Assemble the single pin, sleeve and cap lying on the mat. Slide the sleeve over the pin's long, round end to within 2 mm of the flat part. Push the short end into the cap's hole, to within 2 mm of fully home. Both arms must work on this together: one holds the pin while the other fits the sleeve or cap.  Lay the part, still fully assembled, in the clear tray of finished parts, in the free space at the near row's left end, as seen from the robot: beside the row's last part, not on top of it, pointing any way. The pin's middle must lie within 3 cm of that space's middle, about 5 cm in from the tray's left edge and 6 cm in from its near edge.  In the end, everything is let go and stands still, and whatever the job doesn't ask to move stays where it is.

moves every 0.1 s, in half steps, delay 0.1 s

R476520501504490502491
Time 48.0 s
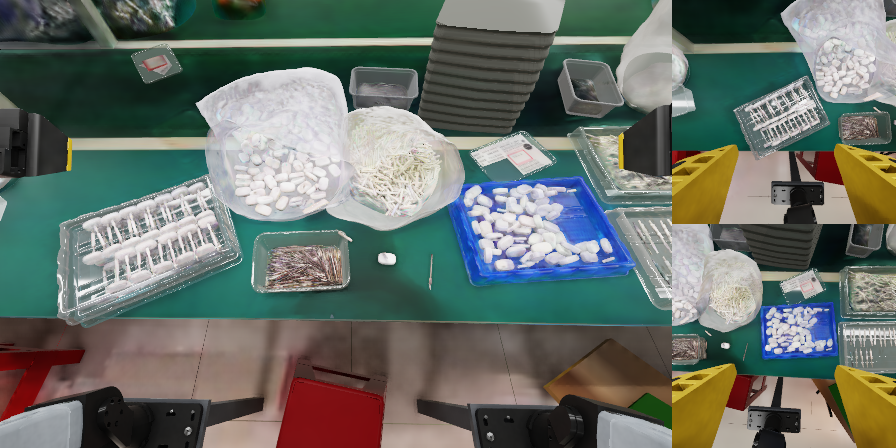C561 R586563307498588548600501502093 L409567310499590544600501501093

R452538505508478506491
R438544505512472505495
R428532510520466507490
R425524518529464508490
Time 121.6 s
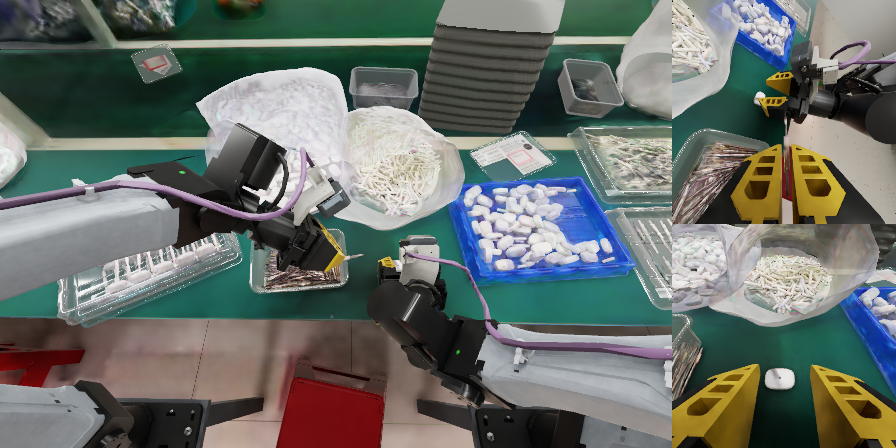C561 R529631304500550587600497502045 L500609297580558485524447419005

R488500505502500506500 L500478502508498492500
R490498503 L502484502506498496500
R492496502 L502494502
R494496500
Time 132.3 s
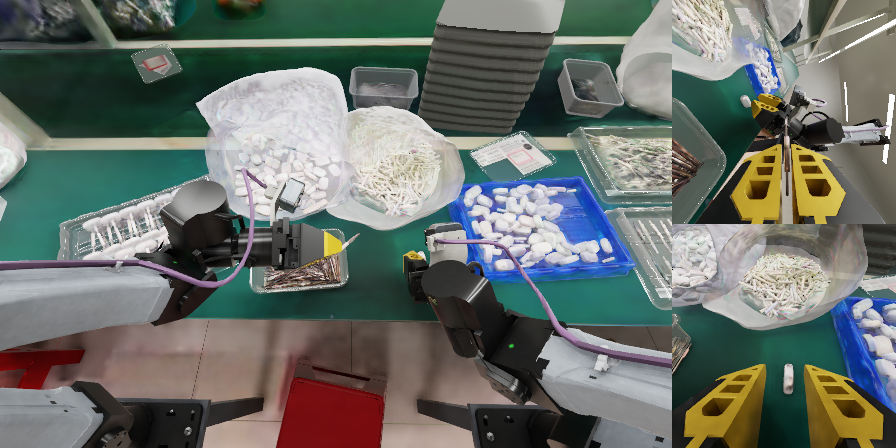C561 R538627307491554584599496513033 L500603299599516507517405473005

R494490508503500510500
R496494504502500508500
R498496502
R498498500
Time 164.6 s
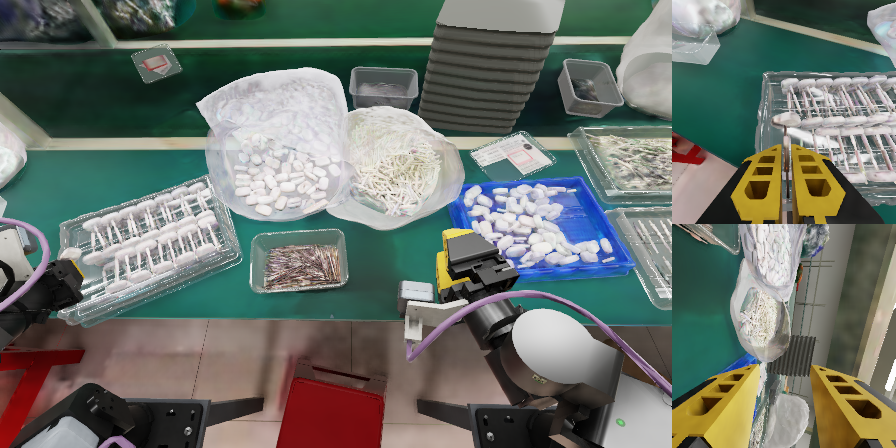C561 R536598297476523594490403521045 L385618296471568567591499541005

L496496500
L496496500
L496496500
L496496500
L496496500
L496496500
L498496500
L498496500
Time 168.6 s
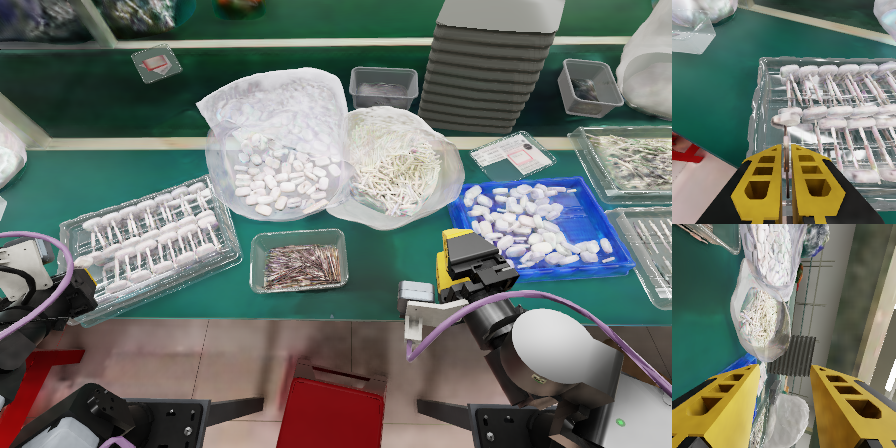C561 R536598297476523594490403521045 L387624294470567567591499542004

L498516502
L496514502
L496516504
L496510504
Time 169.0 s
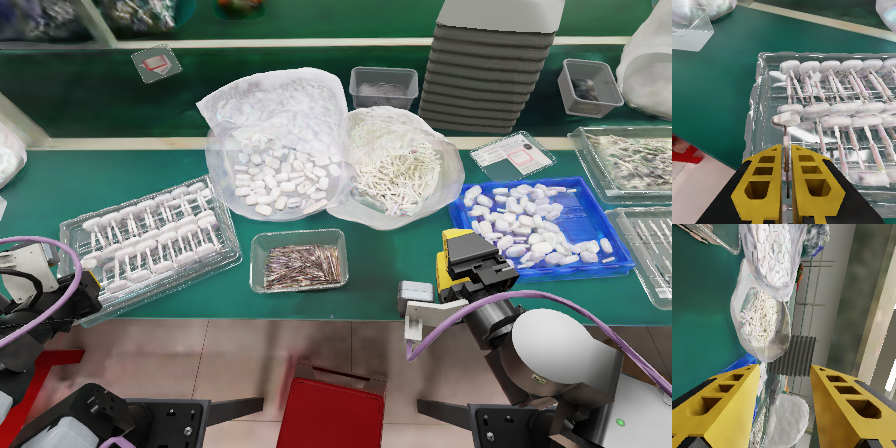C561 R536598297476523594490403521045 L387627294470568567591499542004

L496502504
L498498502
hold
hold
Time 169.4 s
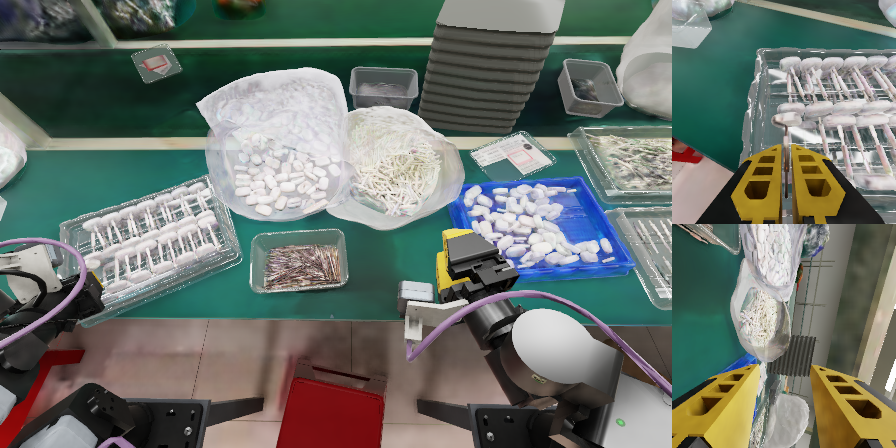C561 R536598297476523594490403521045 L386628294470568567591499542004

hold
L500500500500500500514
L500500500500500500509
L500502500500500500505
L498504496
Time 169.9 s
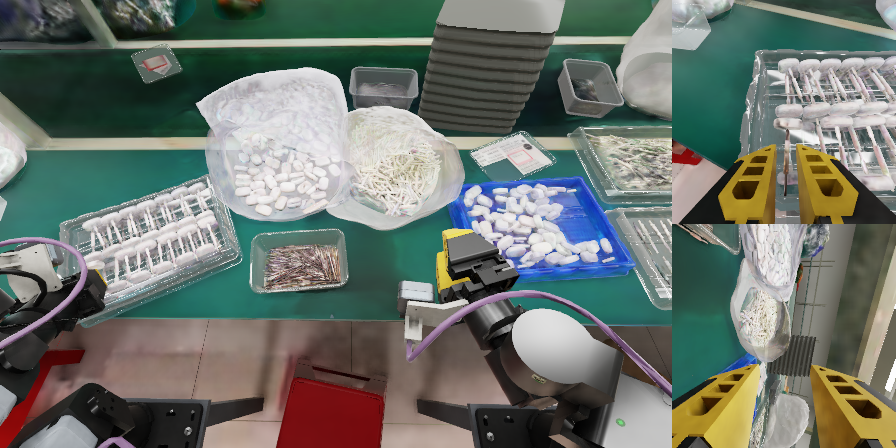C561 R536598297476523594490403521045 L387627295470567568591499542014

L498502498
L498502496
L500502498
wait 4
L502484498
L502464498
L502436496500500500510
L502410496500500500510
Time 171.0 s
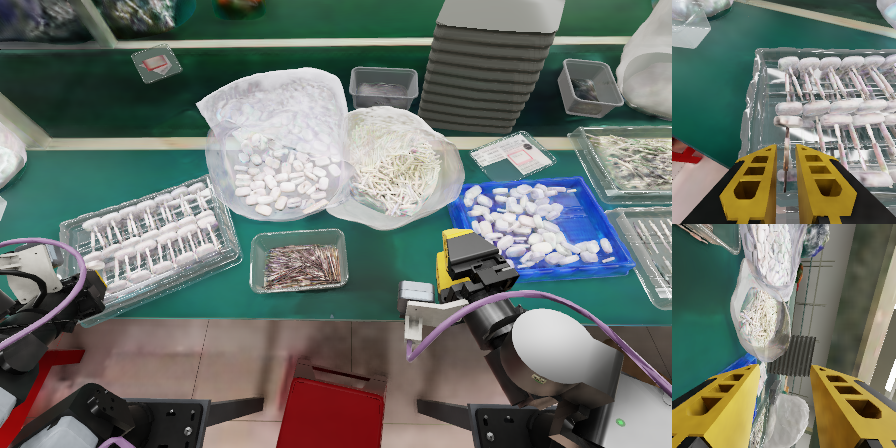C561 R536598297476523594490403521045 L387623294470567568591499542020

L504392492500500500521
L509394481498500498516
L511432477494500496509
L511470479492500494500
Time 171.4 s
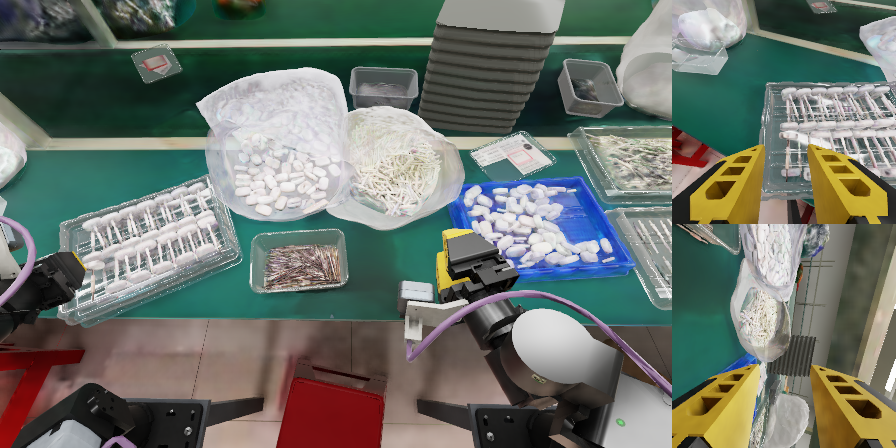C561 R536598297476523594490403521045 L386608294467564569590500543039

L513496483492502492500
L509496489494502496500
L504488496
L502484498
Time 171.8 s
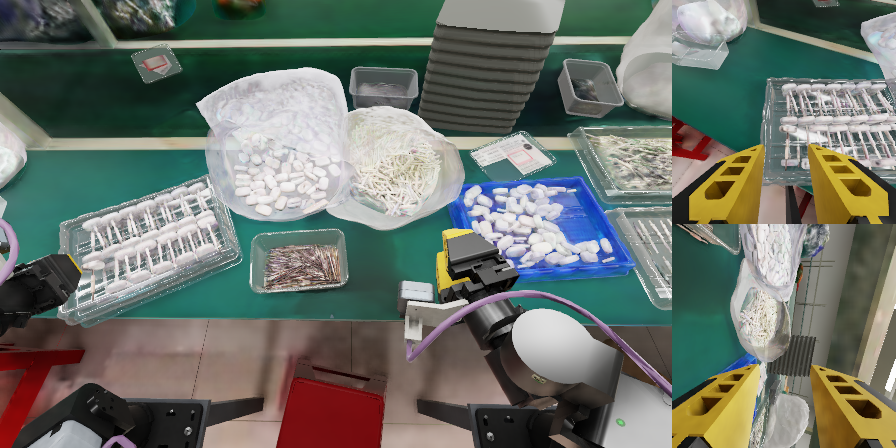C561 R536598297476523594490403521045 L387610292469568566590499543039

L500482500
L500484502
L502490502
L502494502
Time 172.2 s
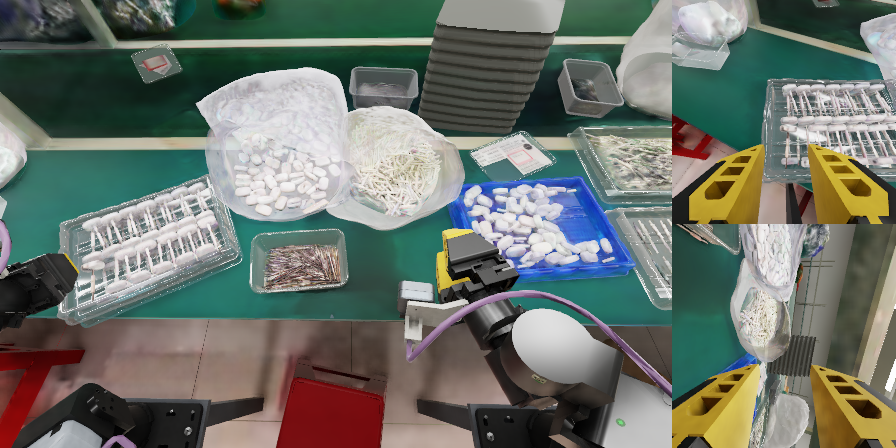C561 R536598297476523594490403521045 L387608292469568566590499543039

L502496502
hold
hold
hold
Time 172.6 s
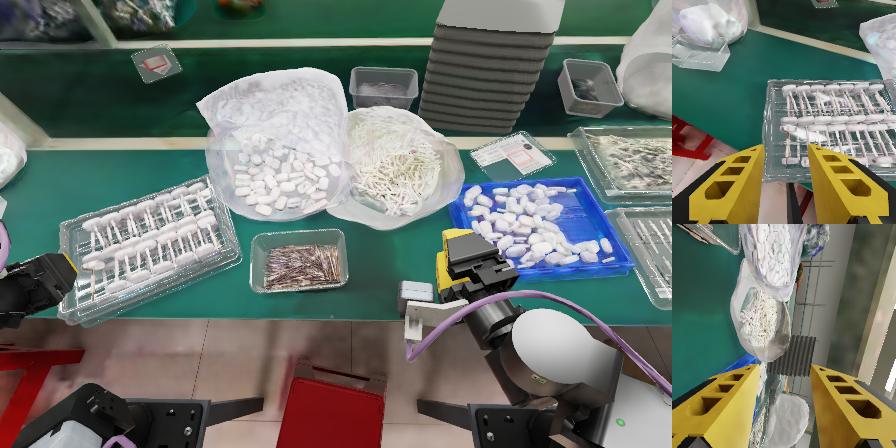C561 R536598297476523594490403521045 L387608292469568567591500543039

hold
hold
hold
hold
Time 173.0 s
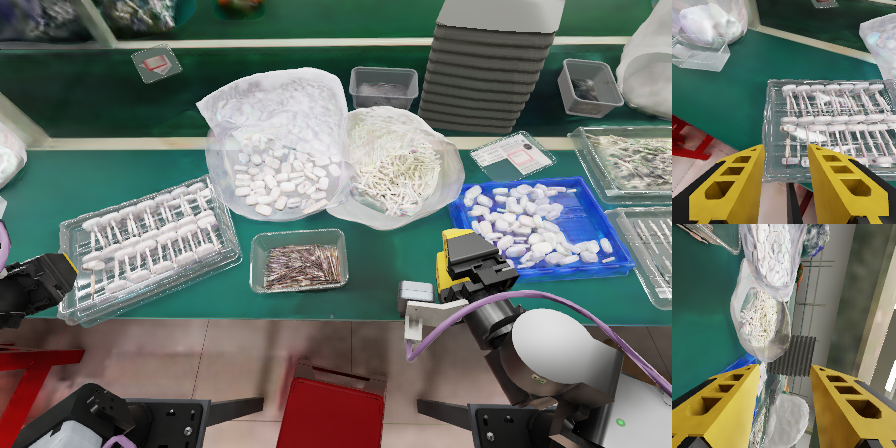C561 R536598297476523594490403521045 L387608292469568567591500543039

hold
hold
hold
hold
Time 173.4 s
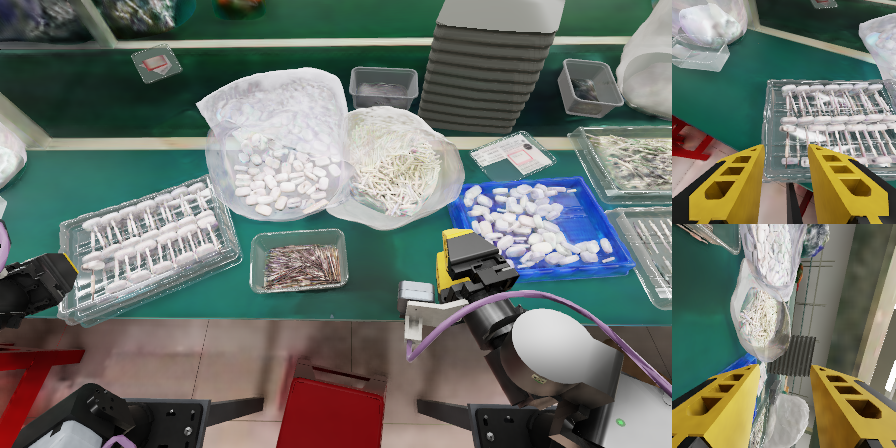C561 R536598297476523594490403521045 L387608292469568567591500542039

hold
hold
hold
hold
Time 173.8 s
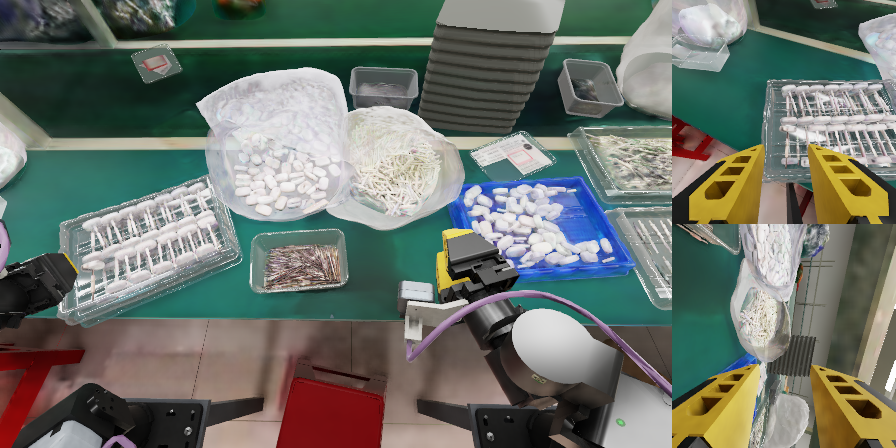C561 R536598297476523594490403521045 L387608292469568567591500542039

done
